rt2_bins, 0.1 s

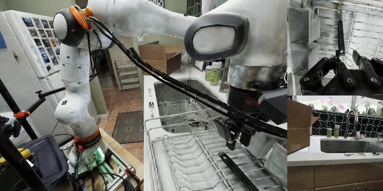R 207 -603 388, -3 -3 -100, -84 54 1, 40. Camera -122 -626 682, 60 67 -44, 70 -70 -13

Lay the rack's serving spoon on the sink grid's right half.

0 127 126 127 128 128 129 139
